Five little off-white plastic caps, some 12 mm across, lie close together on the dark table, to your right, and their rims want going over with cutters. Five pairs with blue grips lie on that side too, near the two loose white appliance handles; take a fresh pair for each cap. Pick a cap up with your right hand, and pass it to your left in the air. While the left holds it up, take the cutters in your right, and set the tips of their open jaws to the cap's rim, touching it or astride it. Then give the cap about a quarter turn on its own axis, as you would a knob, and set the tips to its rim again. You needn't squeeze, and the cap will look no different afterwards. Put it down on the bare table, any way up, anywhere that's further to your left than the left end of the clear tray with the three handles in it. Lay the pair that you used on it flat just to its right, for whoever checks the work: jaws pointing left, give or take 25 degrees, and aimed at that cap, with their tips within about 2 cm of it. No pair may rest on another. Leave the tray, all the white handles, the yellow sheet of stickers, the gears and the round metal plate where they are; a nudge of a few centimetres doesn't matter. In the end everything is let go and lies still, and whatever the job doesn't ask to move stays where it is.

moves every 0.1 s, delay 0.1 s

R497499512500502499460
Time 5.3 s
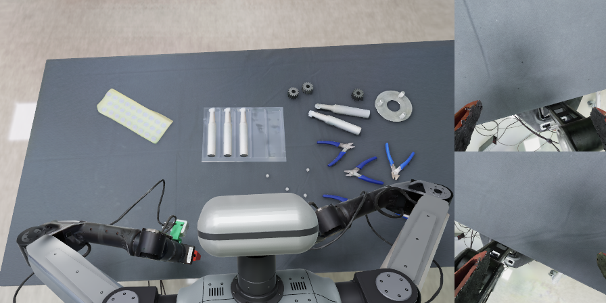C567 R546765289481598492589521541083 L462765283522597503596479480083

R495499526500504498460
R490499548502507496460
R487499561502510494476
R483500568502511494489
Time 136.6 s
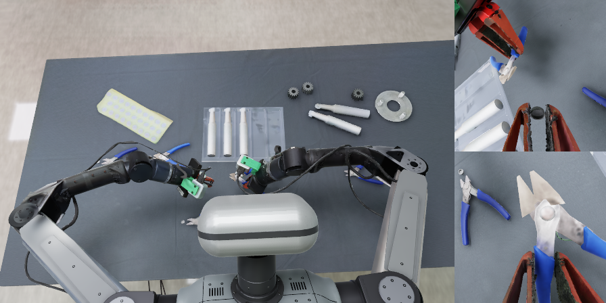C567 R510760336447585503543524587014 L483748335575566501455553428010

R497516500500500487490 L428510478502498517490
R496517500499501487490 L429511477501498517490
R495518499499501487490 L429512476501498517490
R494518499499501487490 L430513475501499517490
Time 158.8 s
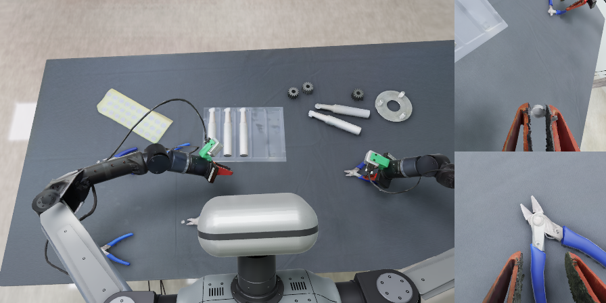C567 R613776350455586522544500590031 L497747342582557503543442431010

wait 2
R499510499
R498519498
R498523496
R498522497
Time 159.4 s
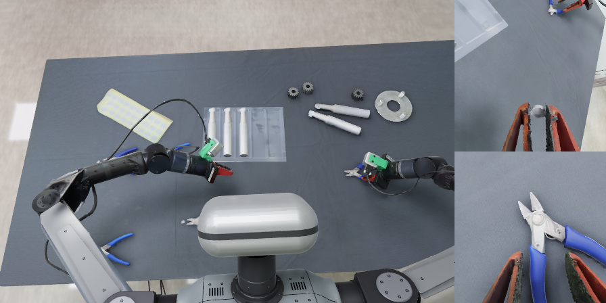C567 R613780350455586523544499590031 L497747342582557503543442431010

R498515498
R498510498
R499504499
hold
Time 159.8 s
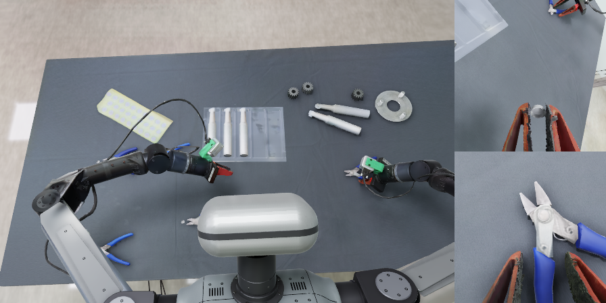C567 R612785349455586523544500590031 L497747342582557503543442431010

hold
hold
R500500500501499500468
R500500500500499500468
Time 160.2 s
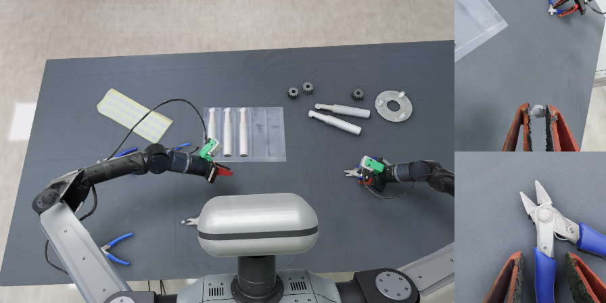C567 R612786349455586523544500590024 L497747342582557503543442431010

R500500500500500500483
R500500500500500500485
R500500500500500500485
R500500499500500500485
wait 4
R495487499
R489474499
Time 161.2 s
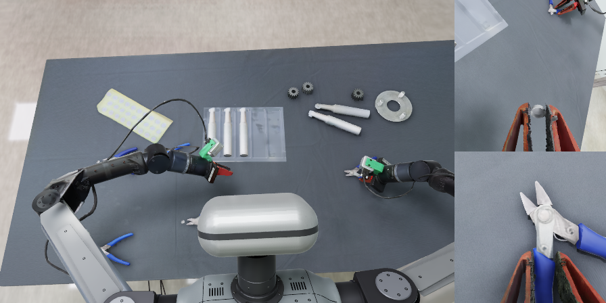C567 R612785349455586522544500590016 L497747342582557503543442431010

R467463499501500506490
R449459499502501511490
R436465497503501514490
R432472497503500514490
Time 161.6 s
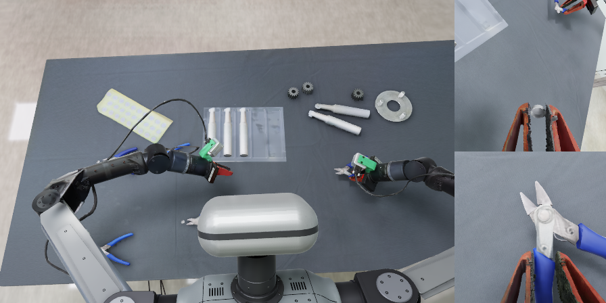C567 R597773347446581523546506589016 L497747342582557503543442431010

R430479494501500514490
R425482494501499514490
R422486493501498515490
R421488492501498515490
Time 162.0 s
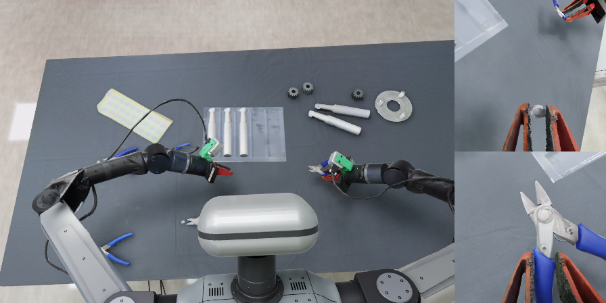C567 R571765344433570525547514587016 L497747342582557503543442431010

R421490492500498514490
R420490491501497514490
R418489491501497514490
R418489490501497514490
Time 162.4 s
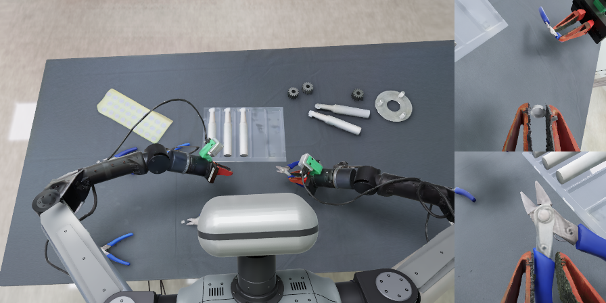C567 R543762342422557526545523586016 L497747342582557503543442431010

R429489490501496511490
R440490490501496508490
R458492494500497504490
R470493495501497502490
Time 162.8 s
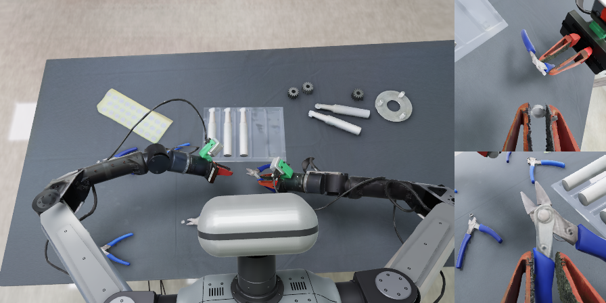C567 R521759339415547525542529586016 L497747342582557503543442431010

R484494498
R492495499
R497496500
R498496500
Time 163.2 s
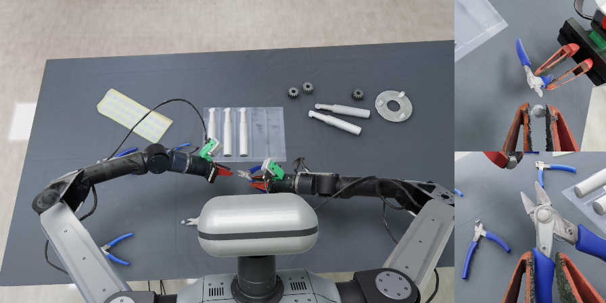C567 R514759338414546523539529587016 L497747342582557503543442431010

R498496500
R498497500
hold
hold
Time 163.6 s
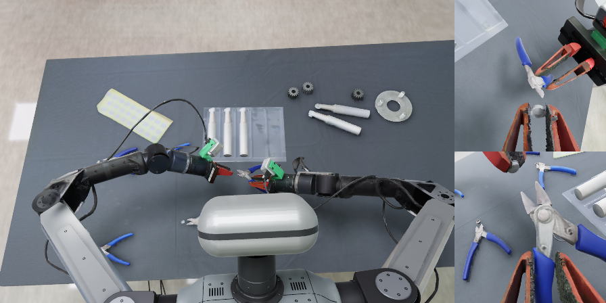C567 R514758338414546523539529588016 L497747342582557503543442431010

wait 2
R495497498
R489495497
R487493497
R489493498
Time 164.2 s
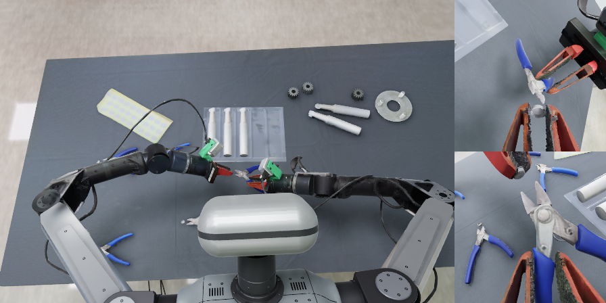C567 R512757337414546524539529587016 L497747342582557503543442431010

R493496499
R496497500
R498499500
hold
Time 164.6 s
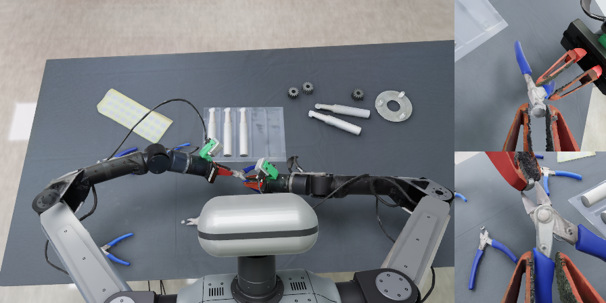C567 R509755337414546523539528588016 L497747342582557503543442431010

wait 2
R503502499
R508505499
R510507500 L500500501509507500490
R511508501 L500501501519513500490
R508507500 L499501503531521500490
